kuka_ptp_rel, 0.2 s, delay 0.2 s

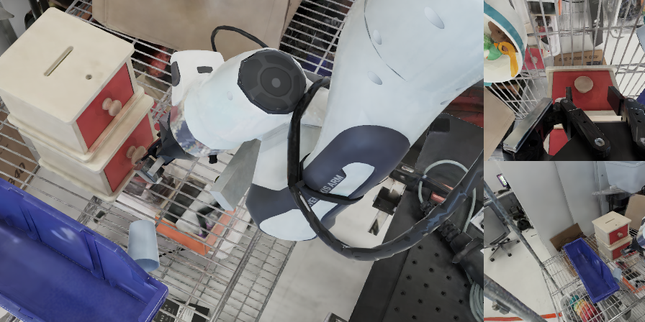R joints 13 41 -11 -119 -14 193 21, 695 54 99, 55 0 -84, 1 100 0, 53. Camera 356 389 864, 25 -43 -87, -87 -49 0

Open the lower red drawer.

PTP_REL {A1 -0.42, A2 2.30, A3 0.32, A4 2.52, A5 0.01, A6 -0.20, A7 0.01}
GRIP(53.4)
